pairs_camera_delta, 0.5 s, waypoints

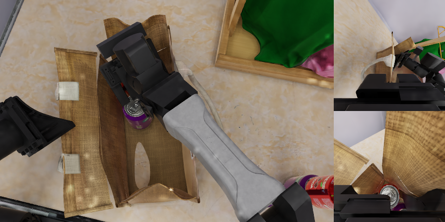R -73 -70 702, -38 -34 86, 83 -54 15, 74. L -192 31 569, 54 -47 70, 64 -31 -70, 2. Camera 762, 0 -28 -96

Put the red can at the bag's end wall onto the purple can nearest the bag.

R: position x=-2 y=+0 z=+0 rotation rx=+0.1 ry=-0.5 rz=-0.3 grip=-51 | L: position x=+0 y=+0 z=+0 rotation rx=+0.1 ry=+0.0 rz=+0.0 grip=-2
